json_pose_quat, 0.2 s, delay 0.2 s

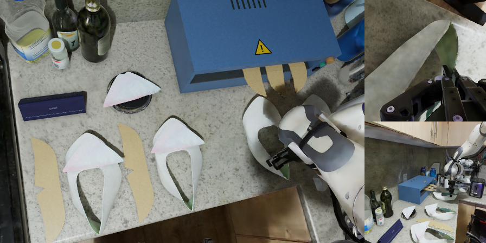R 437 -272 69, -11 17 -98, -51 84 20, 5. Camera 301 203 953, 27 -23 -94, -6 -97 22
{"arm": {"position": [0.437, -0.272, 0.069], "rotation": [0.029, 0.269, -0.958, -0.098], "gripper": 0.005}}

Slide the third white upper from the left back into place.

{"arm": {"position": [0.432, -0.262, 0.071], "rotation": [0.025, 0.260, -0.960, -0.099], "gripper": 0.000}}
